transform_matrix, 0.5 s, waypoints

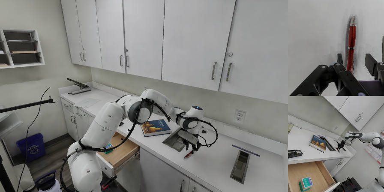R 647 -242 33, -2 1 -100, 15 99 1, 44. Camera -184 -505 755, 72 61 -35, 65 -76 0
matrix: -0.988 0.151 -0.024 0.647 0.151 0.988 0.010 -0.242 0.025 0.006 -1.000 0.033; gripper: 0.044

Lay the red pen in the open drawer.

matrix: -0.989 0.146 -0.027 0.648 0.145 0.989 0.011 -0.242 0.029 0.007 -1.000 0.011; gripper: 0.045
